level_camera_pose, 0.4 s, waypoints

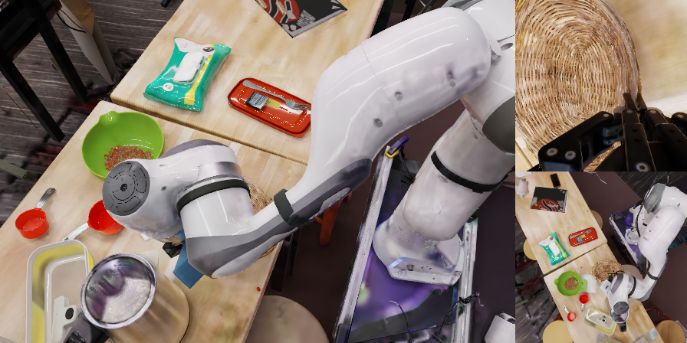R -113 770 315, 16 97 21, -71 26 -66, 5. Camera 848, 0 86 52, 100 1 0
R472692329516597521429526434005

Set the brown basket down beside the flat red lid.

R473683330527593527432538437000
